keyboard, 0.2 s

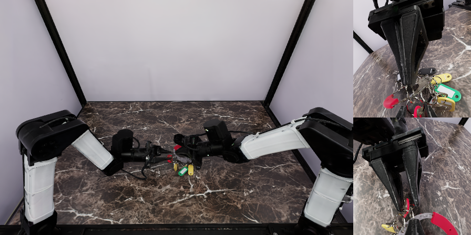R 8 561 439, -85 47 23, 14 -22 97, 2. L -35 582 441, 98 19 12, 2 48 -88, 19. Camera 656, 0 65 76, 100 0 0

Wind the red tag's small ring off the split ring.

R> x2 L> k8 q1 l1 x1
